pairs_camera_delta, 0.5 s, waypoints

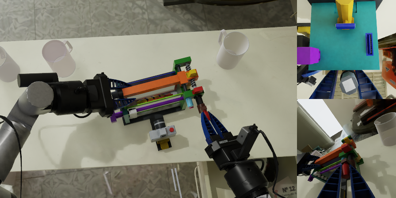R 161 51 993, -42 -79 44, 80 -8 60, 17. L -53 -18 1038, 84 -8 54, -26 -93 27, 34. Camera 1125, 0 -28 -96

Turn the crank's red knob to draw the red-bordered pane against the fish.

R: position x=+26 y=-2 z=+21 rotation rx=+0.3 ry=+0.6 rz=+0.3 grip=-14 | L: position x=+0 y=+2 z=-1 grip=+1
